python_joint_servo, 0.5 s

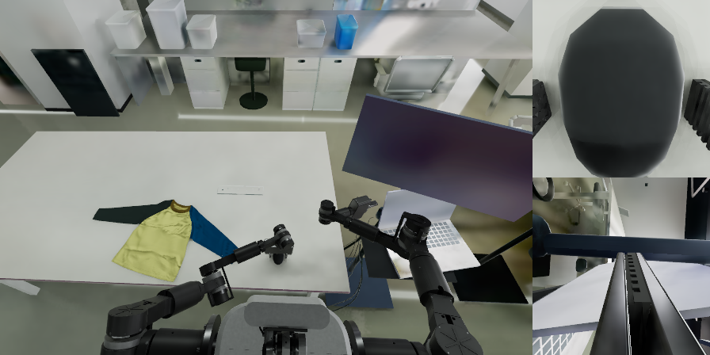R joints -22 79 3 -64 -5 118 16, 661 -458 283, 41 -90 -11, 5 -10 99, 0. L joints -122 -111 153 -57 -19 89 -63, 497 2 13, 0 0 -100, 0 -100 0, 79. Camera -71 23 1336, 64 4 -77, 4 -100 -1
right.servo_j([-0.380, 1.375, 0.046, -1.117, -0.093, 2.051, 0.271])
right.gripper.move(0.000)
left.servo_j([-2.123, -1.937, 2.671, -0.993, -0.338, 1.560, -1.106])
left.gripper.move(0.079)

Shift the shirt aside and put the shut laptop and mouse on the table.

right.servo_j([-0.380, 1.375, 0.048, -1.123, -0.090, 2.051, 0.272])
left.servo_j([-2.121, -1.938, 2.671, -0.992, -0.333, 1.559, -1.107])
left.gripper.move(0.060)
